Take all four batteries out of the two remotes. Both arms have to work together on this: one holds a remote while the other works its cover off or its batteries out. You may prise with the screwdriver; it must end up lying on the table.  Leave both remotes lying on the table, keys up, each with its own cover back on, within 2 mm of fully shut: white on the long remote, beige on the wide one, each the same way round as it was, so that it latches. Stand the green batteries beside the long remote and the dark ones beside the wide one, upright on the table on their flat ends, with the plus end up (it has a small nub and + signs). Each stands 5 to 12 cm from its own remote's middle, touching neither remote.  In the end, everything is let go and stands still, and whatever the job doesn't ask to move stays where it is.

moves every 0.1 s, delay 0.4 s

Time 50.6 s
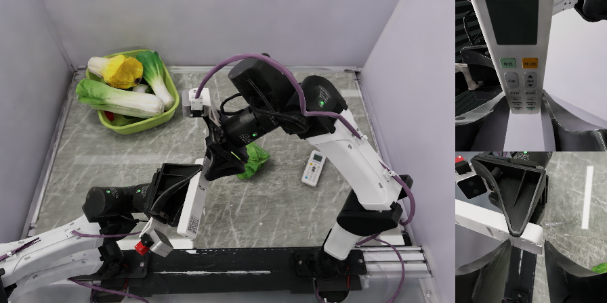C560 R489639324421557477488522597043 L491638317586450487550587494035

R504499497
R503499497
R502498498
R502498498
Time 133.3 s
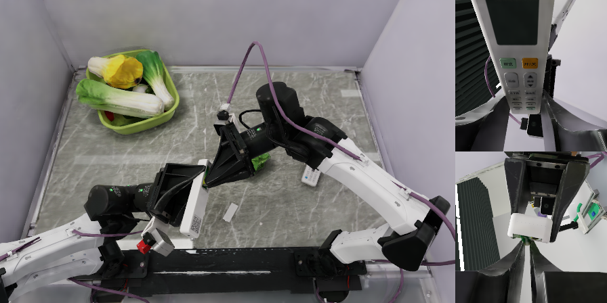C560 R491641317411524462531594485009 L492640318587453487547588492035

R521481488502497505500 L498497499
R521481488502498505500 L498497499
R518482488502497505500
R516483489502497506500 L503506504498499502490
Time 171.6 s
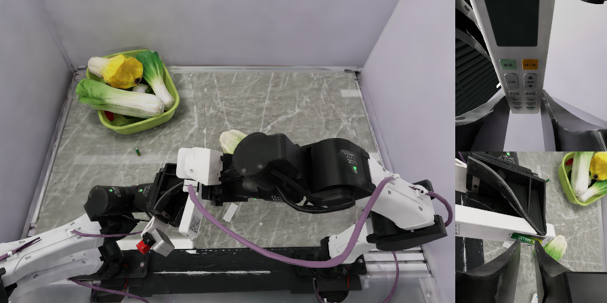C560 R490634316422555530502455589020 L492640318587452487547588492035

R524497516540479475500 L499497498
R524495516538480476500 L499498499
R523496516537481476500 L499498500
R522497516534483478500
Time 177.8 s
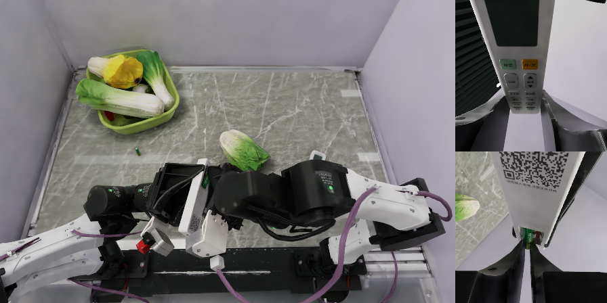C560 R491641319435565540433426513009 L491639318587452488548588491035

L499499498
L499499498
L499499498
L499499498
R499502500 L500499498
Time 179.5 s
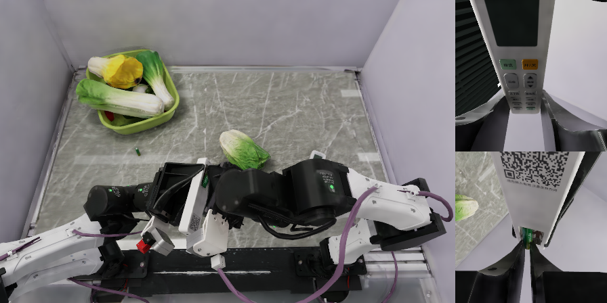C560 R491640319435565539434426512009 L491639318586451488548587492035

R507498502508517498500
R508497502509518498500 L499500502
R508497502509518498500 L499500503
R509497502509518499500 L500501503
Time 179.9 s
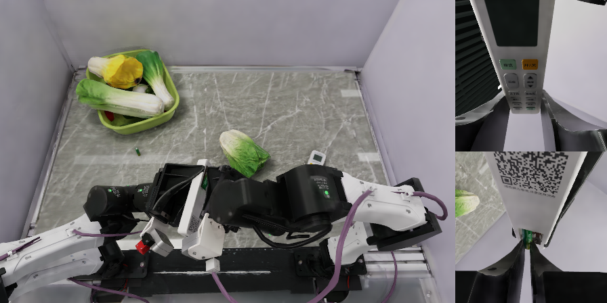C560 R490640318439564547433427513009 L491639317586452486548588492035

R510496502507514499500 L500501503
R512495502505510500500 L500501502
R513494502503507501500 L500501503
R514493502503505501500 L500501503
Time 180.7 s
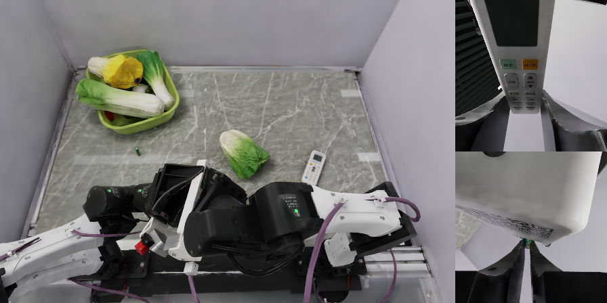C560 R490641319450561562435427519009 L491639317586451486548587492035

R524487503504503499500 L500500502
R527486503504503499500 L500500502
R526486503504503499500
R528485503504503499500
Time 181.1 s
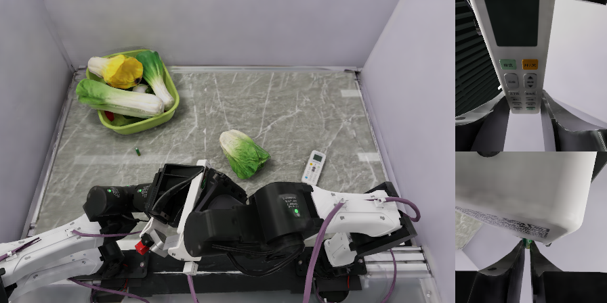C560 R490641319451561562435426520009 L491639317586451486548587492035

R529484502503503500500
R526484502503502501500
R526485502503502500500
R522485502502502501500
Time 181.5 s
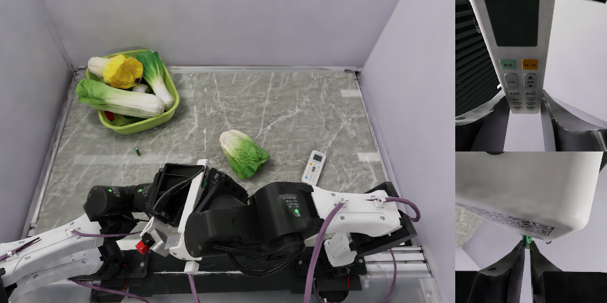C560 R492640319452560563434427520009 L491639318587452487548588492035

R518485501502502503500 L502502498
R515484500502502505500 L505506499500502503490
R513484500502502506500 L506507500500502504490
R512484501502502506500 L505507499500502504490
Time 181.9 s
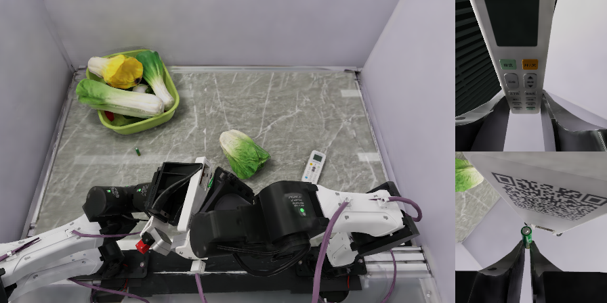C560 R494640319454562564432429519009 L490638318585449489550586493035

R510485503502502505500 L504506498500502503490
R507489504502502503500 L503505498
R502496503502502501500 L504505500
R499501501 L503504501
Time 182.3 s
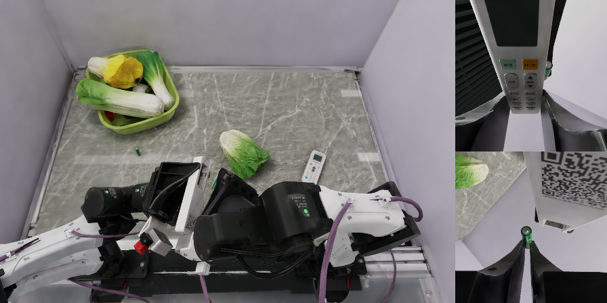C560 R496640319454562564432430519009 L490637318585448488551586494035

R497503500 L502503500
R497504499 L501502500
R496504499
R496504499
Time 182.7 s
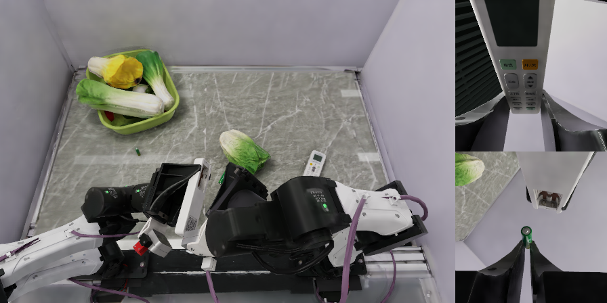C560 R499635320452559565436426520009 L490637317585450486550586493035

R496504499
R497504499
R497504499
R498503499
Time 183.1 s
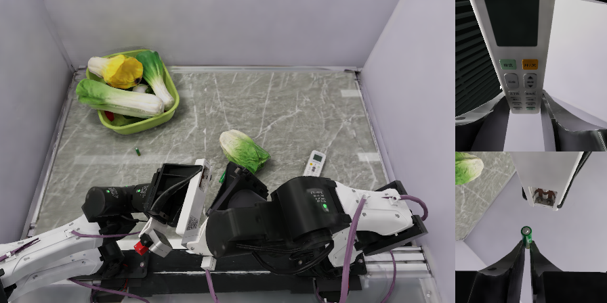C560 R500635320453558566436426520009 L491638317586450487549587493035

R498502499
R499502500
hold
hold
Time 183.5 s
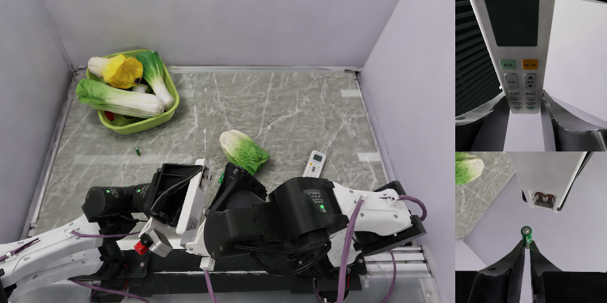C560 R499636320453559566436426520009 L491638317586451487549587493035

hold
hold
hold
R508496508
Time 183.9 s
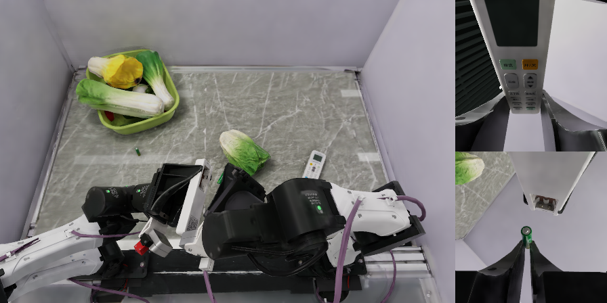C560 R499636320454559566435427520009 L491638317586451487549587493035

R517492516
R527491537498504503500
R536489554496508507500
R543493565493517513500
R541499564492523517500
R538506557492526520500
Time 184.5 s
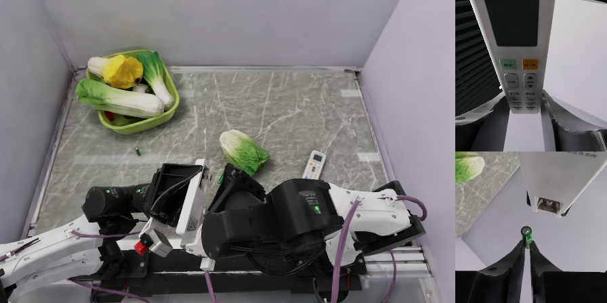C560 R501637323456560567433428519009 L491638317586451487549587493035

R535511554492528522500
R539512549493529525500
R544508546495531528500
R548506542497532530500
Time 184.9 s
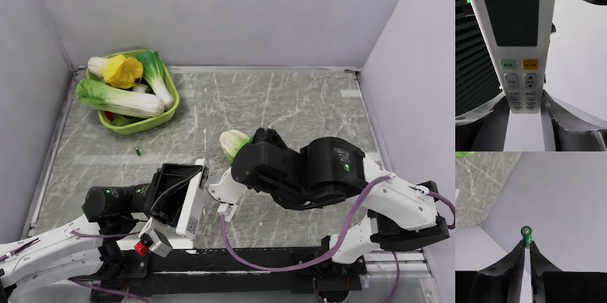C560 R516636343466559573446424536009 L491638317586451487549587493035

R550506539500532531500
R532512544501529534500
R515517549502526537500
R486521558504520541500
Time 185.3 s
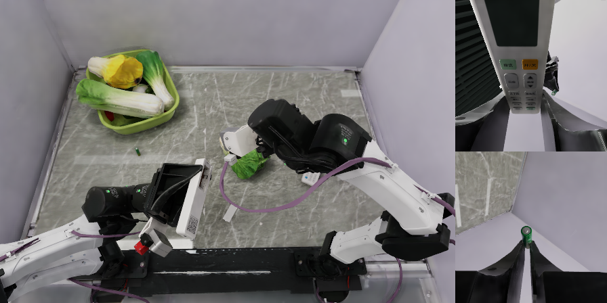C560 R531642360485560579474421555009 L491638317586450487549587493035

R466524567505516543500
R455530574506513544500
R454531577506512545500
R462530578508512546500
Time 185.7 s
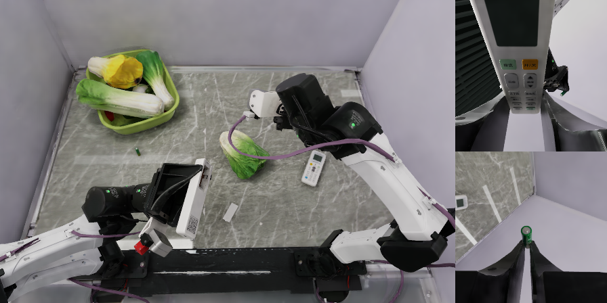C560 R546647374498558581514420558009 L491638317586450487549587493035

R468526578510512547500
R469526577511510547500
R468527577511508547500
R450525562510501541500
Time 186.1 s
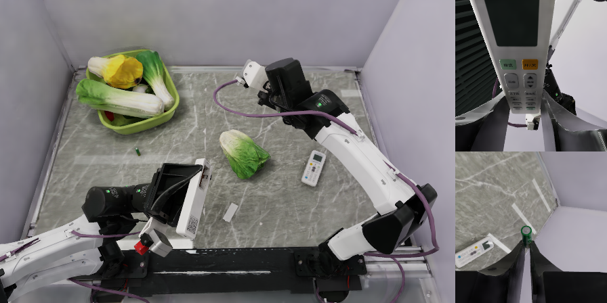C560 R538663396493557582553432551009 L491638317586450487549587493035

R434521548509494536500
R419515529507489529500
R409510515507485525500
R405510503505483521500
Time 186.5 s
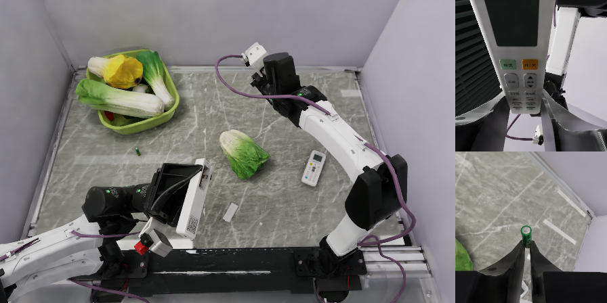C560 R533677414487552585577451541009 L491638317586450487549587493035

R406508498505483520500
R411508495504484519500
R413506493504484519500
R414505489504484519500
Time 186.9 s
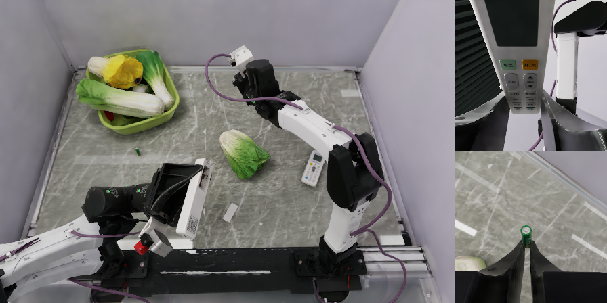C560 R515690422473547584583468545009 L491638317586450487549587493035

R414504485503484519500
R415505479502484519500
R416506476502484519500
R419507471501484519500
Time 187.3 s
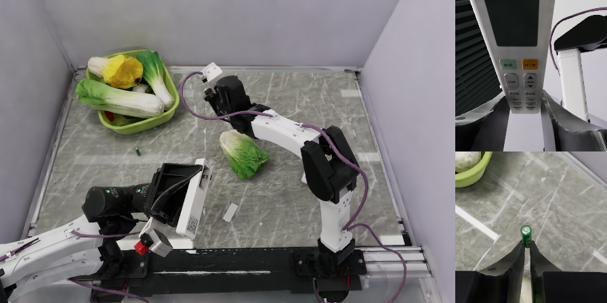C560 R488704416455547576578479559009 L491638317586450487549587493035

R421508467500484518500
R428509466500485517500
R433508466500486517500
R447510475501489516500
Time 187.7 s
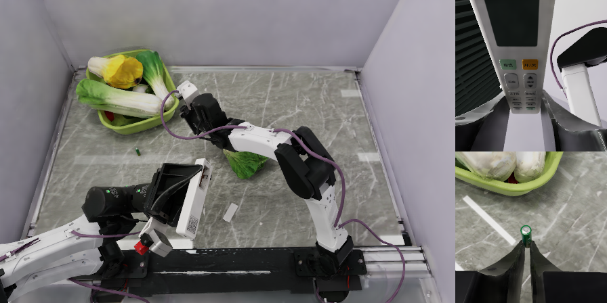C560 R469714408442545568572487569009 L491638317586450487549587493035

R458513484502491514500
R471510495503494513500
R480508502503496512500
R484495504503497511500
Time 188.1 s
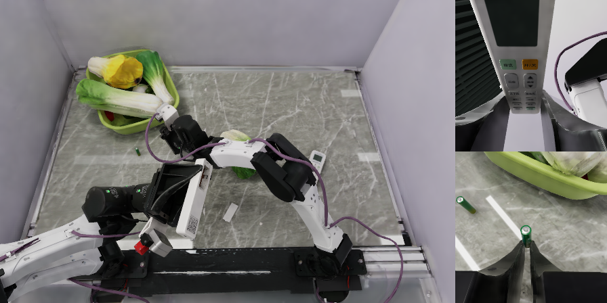C560 R451727396432543559563495577009 L491638317586450487549587493035

R486488503503496509500
R488488501502496507500
R489488501502496507500
R489488501502496506500
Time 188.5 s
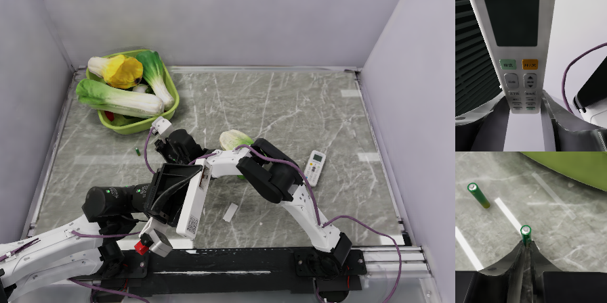C560 R445736393427539556561499579009 L491638317586450487549587493035

R490488501502497506500
R491489501502497505500
R493490502501498505500
R494491503501499504500
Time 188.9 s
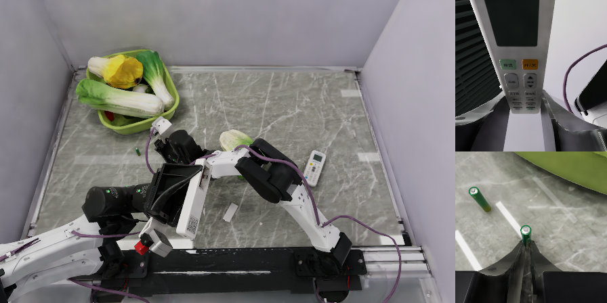C560 R445736393427538556560499580009 L491638317586450487549587493035

R496493502
R499496503
R502500502
R502502501
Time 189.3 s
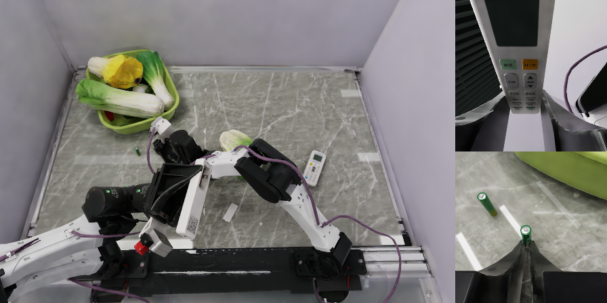C560 R443735392424535554558501581009 L491638317586450487549587493035

R502501501
R502501500
R502502500
R501501500
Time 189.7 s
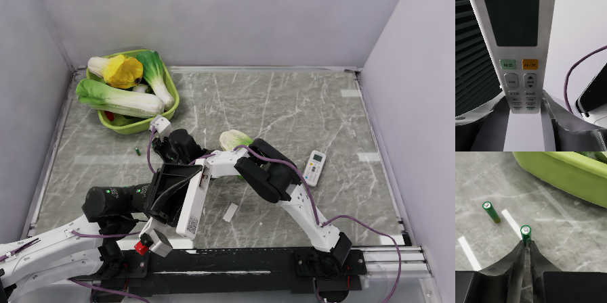C560 R442733393423533554558502582009 L491638317586450487549587493035

R501501500
R501501500
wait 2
R501503500501500501500
R501504500502500503500
R501506499503500505500
R502508499504500506500
R503512498502500504500
R503513497
R503510497
R503508498
R503508498
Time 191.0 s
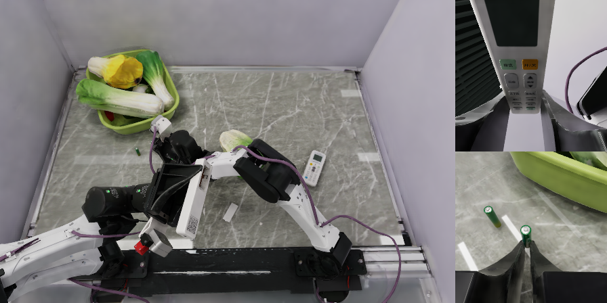C560 R441733393421528555558502582009 L491638317586450487549587493035

R504510497
R504510497
R504510497
R504510497
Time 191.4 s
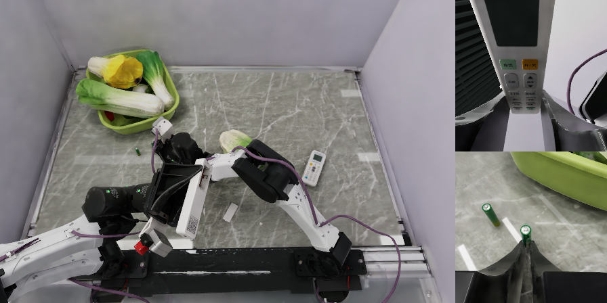C560 R441734393421526555558502582009 L491638317586450487549587493035

R504510497
R504509497
R502506498
R501502499
hold
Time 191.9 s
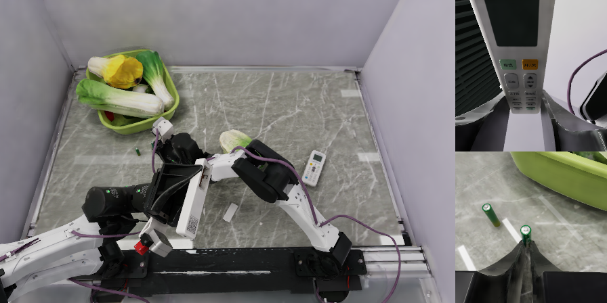C560 R441734393421526555558503582009 L491638317586450487549587493035

R500500500
R500502500
hold
hold
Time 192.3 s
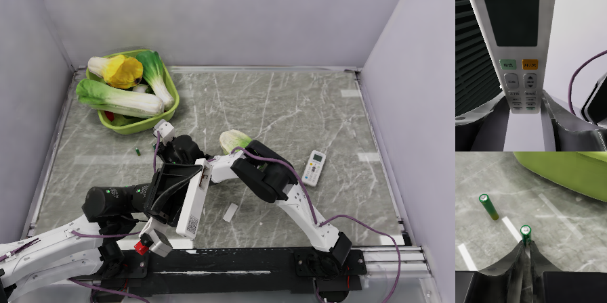C560 R442736392421527555558503581009 L491638317586450487549587493035

hold
hold
hold
R500502500
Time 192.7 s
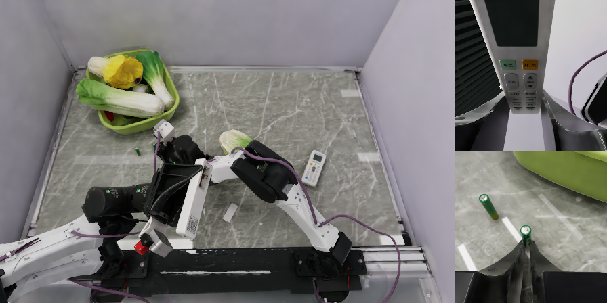C560 R442736392421526555558503582009 L491638317586450487549587493035

R500503500
R500503500
R500503500
R500503500
R500503500
R500503500
R500502500
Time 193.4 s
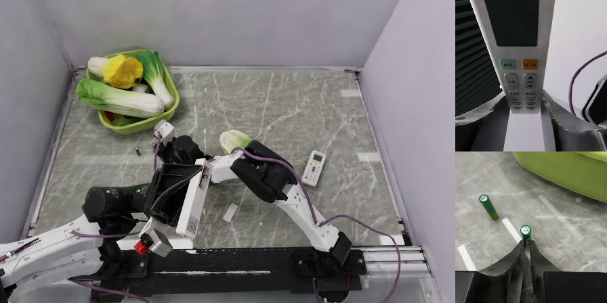C560 R442736393421526555558503582009 L491638317586450487549587493035

R500502500
R500503500
R500502500
R500502500
R500502500
R500502500
R500502500
R501501500
hold
R501501499500500499514
R500501499500500499507
R501501499500500500505
R501500500
hold
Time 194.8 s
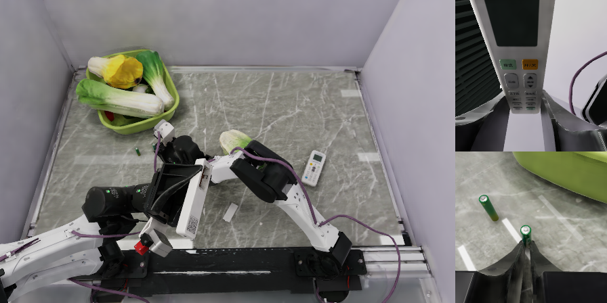C560 R442737393421526555558503582010 L491638317586450487549587493035

hold
hold
R501501500500500500515
R501500500500500500515
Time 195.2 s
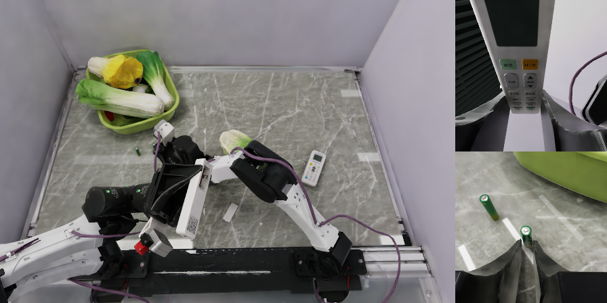C560 R442737392421526555558503582017 L491638317586450487549587493035

R501500500500500500512
hold
hold
hold
hold
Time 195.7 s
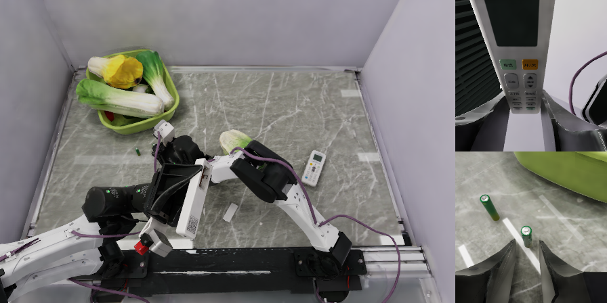C560 R442737392420526555557503582031 L491638317586450487549587493035

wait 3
R509489494
R518477488
R521454486
R518431488
R510421490498499497500
R505416490496499495500
R511448480491498486500
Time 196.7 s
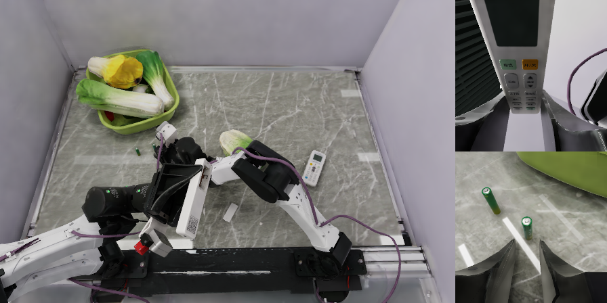C560 R447737389421529554557503582031 L491638317586450487549587493035

R517482473485497478500
R529510463481497471540
R536525453478496466540
R544518445478495465536
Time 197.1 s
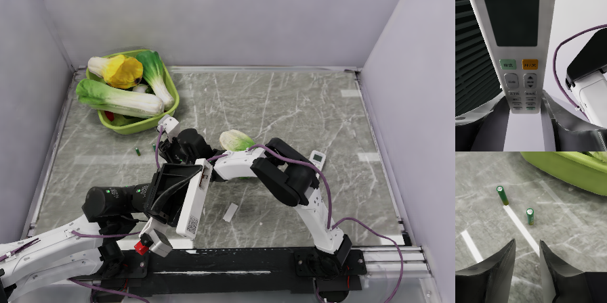C560 R451723386424538552557502582031 L491638317586450487549587493035

R547503444479495466509
R553489444480495467505
R559479444481496467500
R565468443481495467500
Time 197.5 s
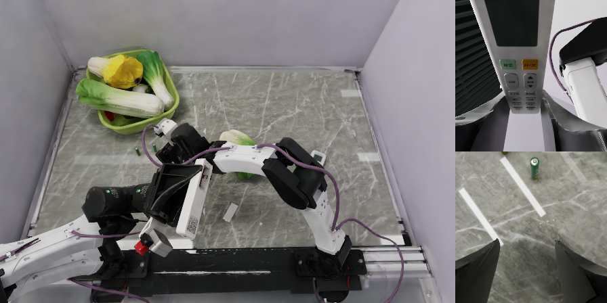C560 R461731377439569540557502582071 L491638317586450487549587493035

R569461442481495467500
R568455445482495468500
R568452448483495469500
R555466458487495474500
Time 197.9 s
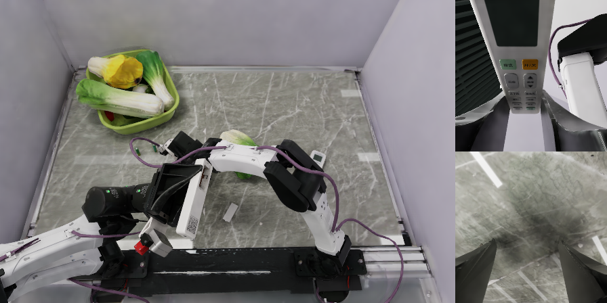C560 R477737360469593519554501584077 L491638317586450487549587493035

R544482467490496480500
R527498480495496488500
R516511488498497494500
R509508494500497497500
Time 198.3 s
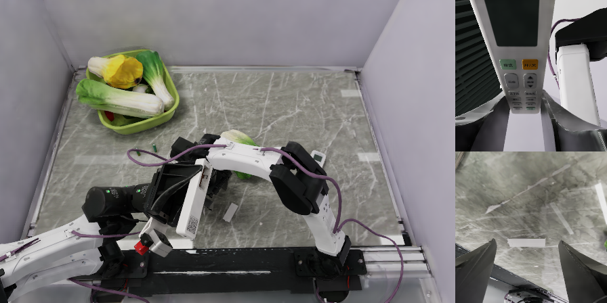C560 R496731345501600499552501585077 L491638317586450487549587493035

R501503498502497500500
R496497501502497502500
R496496501502497502500
R497496500502497501500
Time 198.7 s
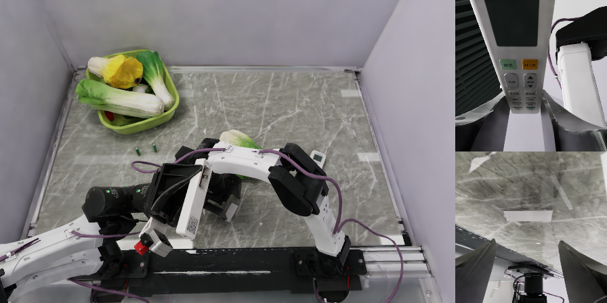C560 R505732339515598491551500586077 L491638317586450487549587493035

R498496500502497501500
R498496500
R498496500
R499496501
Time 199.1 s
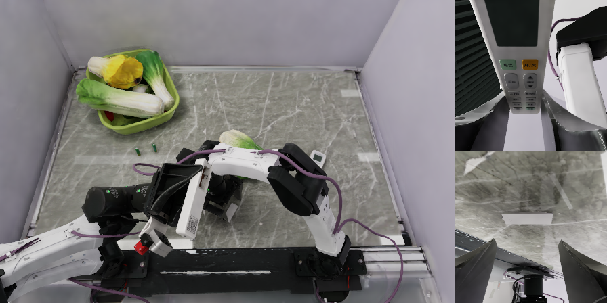C560 R506734339515599491551500586077 L491638317586450487549587493035

R499496501
R499496501
R499496501
R499496500
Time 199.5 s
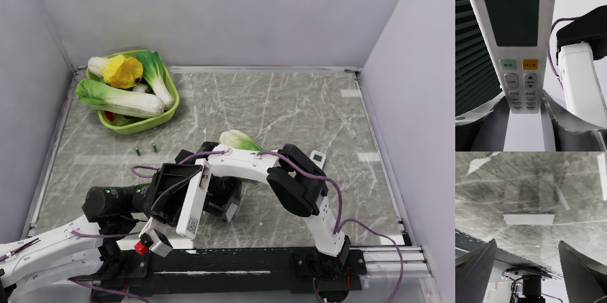C560 R505734339515599493549499587077 L491638317586450487549587493035

R499496500
R499497500
hold
hold
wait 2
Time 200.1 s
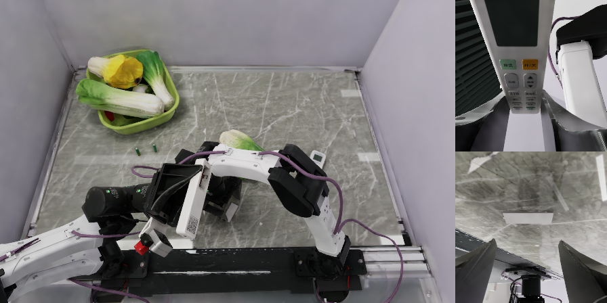C560 R505733339514599493549499587077 L491638317586450487549587493035

R501506499
R501510499
R501513499
R501512499
R500512500
R500514500
R501516499499499499500
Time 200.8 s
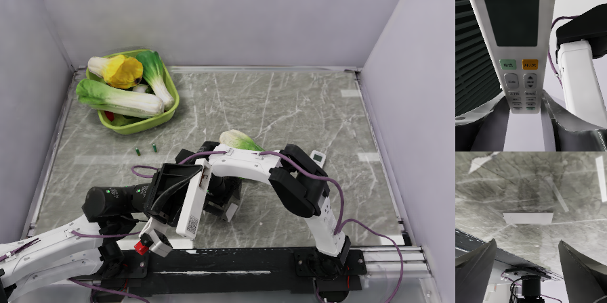C560 R505733339514599494549499587077 L491638317586450487549587493035

R502517499
R502517499
R502515499
R502513498
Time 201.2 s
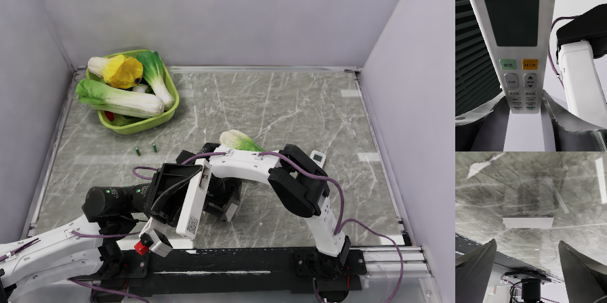C560 R505735339513599494549499587077 L491638317586450487549587493035

R503512498
R503512498498499498500
R503512498498500497500
R503511498498500497500
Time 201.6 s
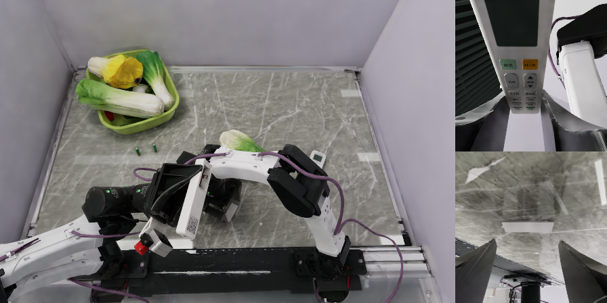C560 R505736339512599495548499588077 L491638317586450487549587493035

R502509498
R501505499
hold
hold
